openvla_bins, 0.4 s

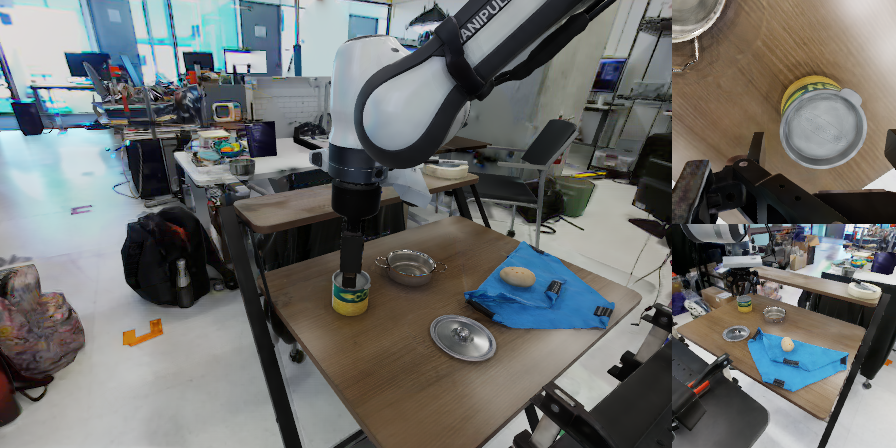R 26 81 564, -3 90 43, -10 42 -90, 83. Camera 382, 4 -90 -43

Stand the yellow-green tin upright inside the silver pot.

129 141 132 128 128 128 255
